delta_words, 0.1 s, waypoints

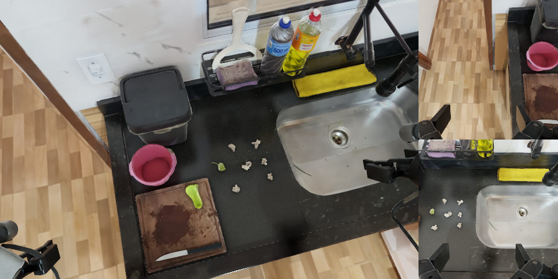R 367 629 224, -11 87 48, 97 -1 24, 88. L -346 642 43, -13 88 45, 97 2 25, 88. Camera 1033, 0 92 39, 100 0 0

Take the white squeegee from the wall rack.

R left 7 up 2 away 9 close 20
